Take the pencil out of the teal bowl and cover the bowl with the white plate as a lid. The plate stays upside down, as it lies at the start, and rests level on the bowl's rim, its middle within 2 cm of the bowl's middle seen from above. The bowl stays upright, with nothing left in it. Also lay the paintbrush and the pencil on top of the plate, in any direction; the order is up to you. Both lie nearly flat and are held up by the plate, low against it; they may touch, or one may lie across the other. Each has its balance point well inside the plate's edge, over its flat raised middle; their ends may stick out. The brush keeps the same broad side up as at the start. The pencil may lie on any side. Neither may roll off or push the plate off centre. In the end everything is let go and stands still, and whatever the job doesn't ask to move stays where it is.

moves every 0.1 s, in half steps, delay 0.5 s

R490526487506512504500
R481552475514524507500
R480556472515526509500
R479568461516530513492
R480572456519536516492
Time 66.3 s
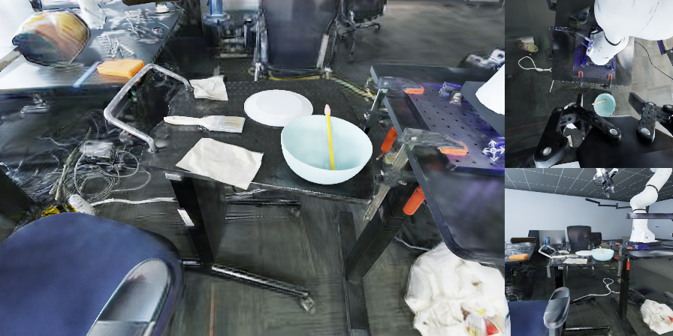C545 R573467383532593480493481402088e658403348

R485560463517532515493
R486566460518534517500
R481570460518538518500
R485560465515534515500
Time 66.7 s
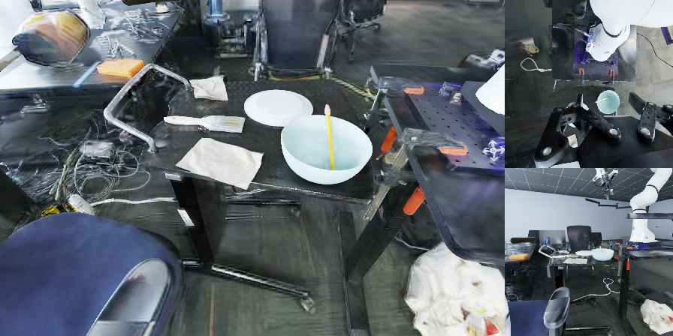C545 R570473381529594482486486402088e659403347

R485566463518536517492
R482572462520538518492
R485560469517532515494
R486566467519534514500
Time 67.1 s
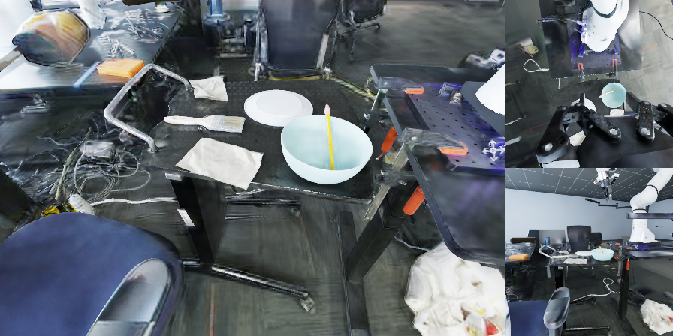C545 R566482376522597487473493404080e662405344

R482570466519538516500
R484558472517534515500
R483564470518536517493
R481568469520538518493
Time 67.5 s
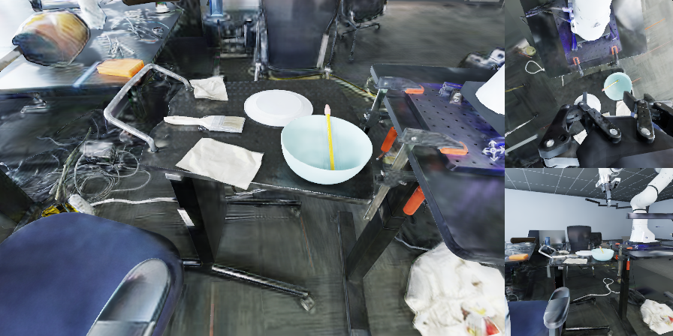C545 R562492371515599493459500409072e665407340

R486558476517532515494
R485564474517534515500
R480568473519538516500
R482558477516532513500
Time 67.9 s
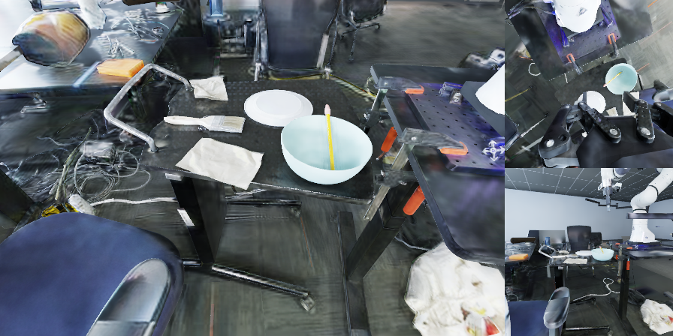C545 R559502366510600500446505416071e666408337

R480566473516534513492
R475572471517536515492
R479562474515532511493
R478568472515534511500
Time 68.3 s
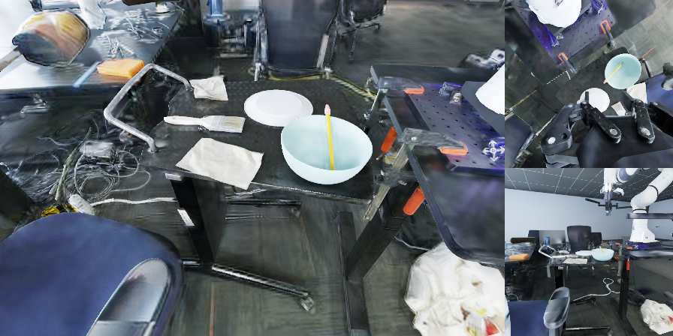C545 R556511361504600507433508426065e666408334

R474574469515538511500
R477564475513532510500
R476572473515534509492
R473576470515536509492
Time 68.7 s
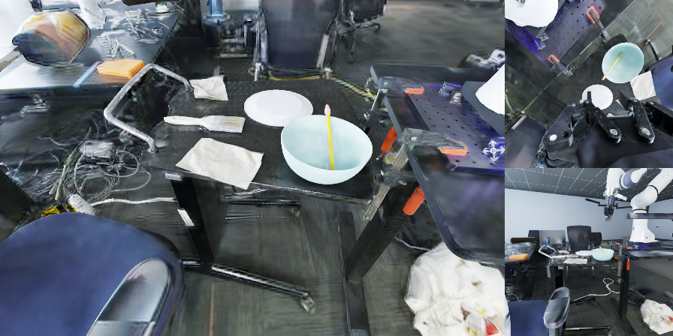C545 R553520357499599517422509438057e662407331

R474564474514530507494
R469568467512532508500
R462572461513536510500
R467562466510530509500
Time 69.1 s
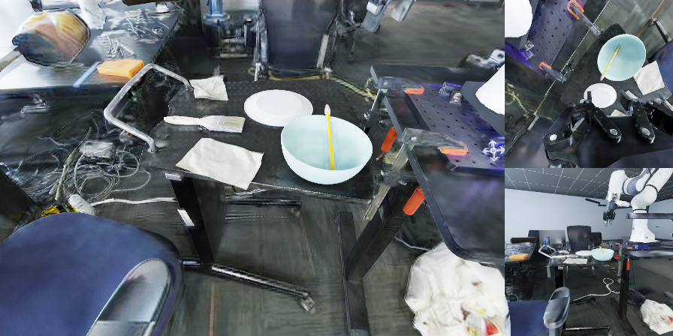C545 R550530353496597526413509452055e652403328

R466568460510530509493
R466566460508530510493
R467562462508530510494
R471544467503524507500
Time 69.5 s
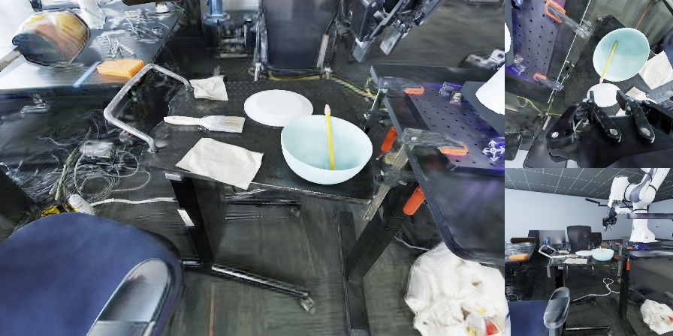C545 R547539349496593536406508467048e638401323

R471536471501520508500
R473530477503518507500
R477528481506516508500
R479524487508514508500
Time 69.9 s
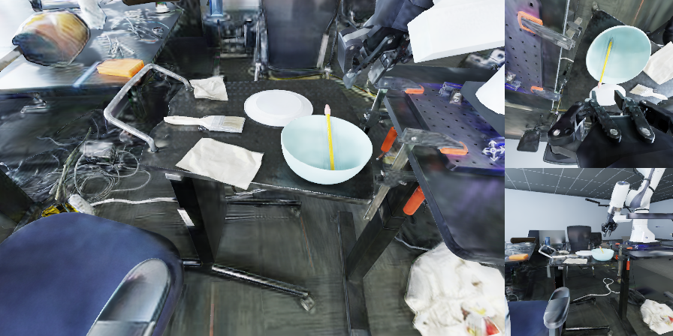C545 R545549346497590544402507481041e621401319

R480520493509512507500
R478518498509512507500
R478518500509510507500
R479518502509510507500
